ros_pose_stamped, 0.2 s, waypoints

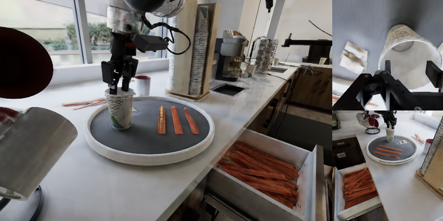R 776 88 347, 19 2 -98, -11 99 0, 56. Camera 432 448 498, 41 -82 -40, -89 -46 4
pose: {position: {x: 0.7759, y: 0.0878, z: 0.3468}, orientation: {x: -0.053, y: 0.994, z: 0.006, w: 0.098}}
gripper: {position: 0.0562}

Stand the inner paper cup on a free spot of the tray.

pose: {position: {x: 0.7750, y: 0.0883, z: 0.3372}, orientation: {x: -0.051, y: 0.993, z: 0.006, w: 0.110}}
gripper: {position: 0.0559}
